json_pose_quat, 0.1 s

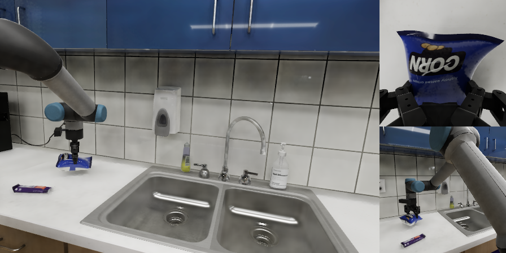R 643 309 71, 0 0 -100, 74 67 0, 68. Camera -156 -447 429, 96 23 -17, 25 -97 6
{"arm": {"position": [0.643, 0.309, 0.071], "rotation": [0.001, 0.404, 0.915, 0.000], "gripper": 0.068}}

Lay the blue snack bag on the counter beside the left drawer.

{"arm": {"position": [0.639, 0.334, 0.064], "rotation": [-0.002, 0.404, 0.915, -0.001], "gripper": 0.069}}
